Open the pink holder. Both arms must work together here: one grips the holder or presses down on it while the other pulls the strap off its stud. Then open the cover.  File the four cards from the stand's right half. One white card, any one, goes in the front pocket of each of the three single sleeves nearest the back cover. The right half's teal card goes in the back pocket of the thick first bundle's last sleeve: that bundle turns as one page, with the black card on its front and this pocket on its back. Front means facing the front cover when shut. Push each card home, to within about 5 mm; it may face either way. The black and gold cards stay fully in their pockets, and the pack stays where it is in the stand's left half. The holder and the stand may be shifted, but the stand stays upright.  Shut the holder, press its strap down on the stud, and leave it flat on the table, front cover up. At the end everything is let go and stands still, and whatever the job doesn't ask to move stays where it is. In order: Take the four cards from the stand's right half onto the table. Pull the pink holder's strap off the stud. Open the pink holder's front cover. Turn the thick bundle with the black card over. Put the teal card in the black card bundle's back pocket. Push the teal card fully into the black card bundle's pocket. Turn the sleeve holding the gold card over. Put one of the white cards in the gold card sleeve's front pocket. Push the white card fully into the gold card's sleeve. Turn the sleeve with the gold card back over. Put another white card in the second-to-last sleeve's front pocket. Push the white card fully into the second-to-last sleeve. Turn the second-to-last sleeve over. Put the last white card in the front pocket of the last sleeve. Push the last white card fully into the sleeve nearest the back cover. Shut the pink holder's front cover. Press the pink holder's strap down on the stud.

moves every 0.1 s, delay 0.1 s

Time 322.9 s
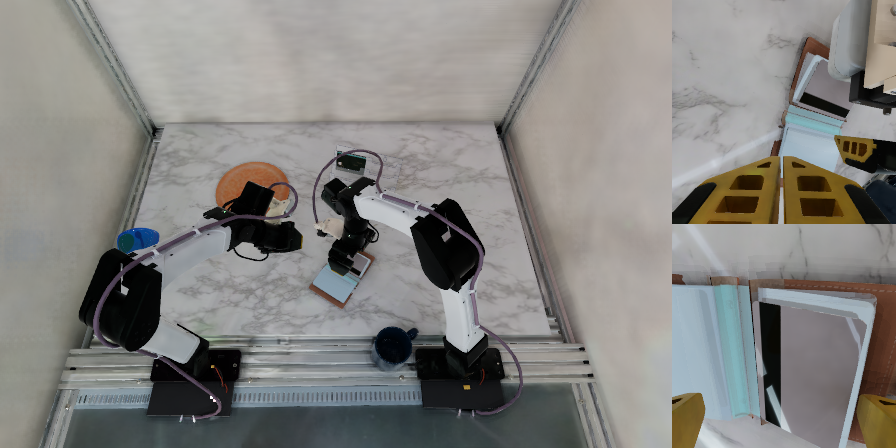C560 R507734354492598482552520583080 L478719359561578516579442481000

R475480462496502506509
R480478472497502506500
R484476482499502507500
R486475491500503508500
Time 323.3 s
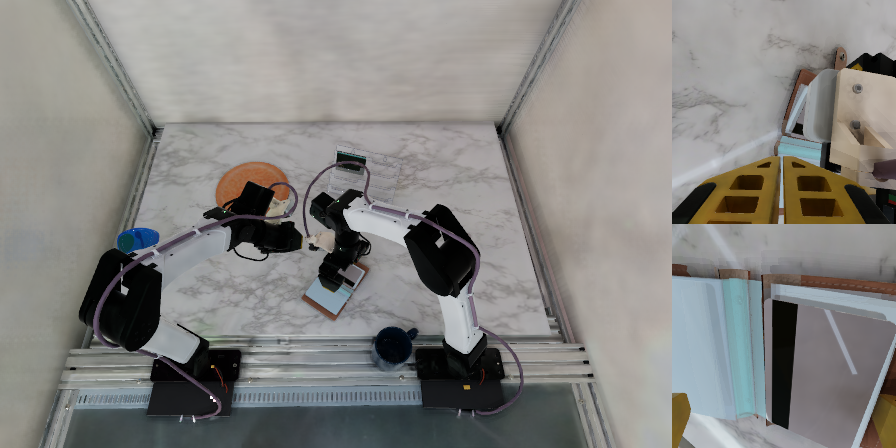C560 R504735345495597477552522583092 L478719359561578516579442481000

R487475493500502508500
R487475493500502508500
R487475493501501508500
R489477494501501507500
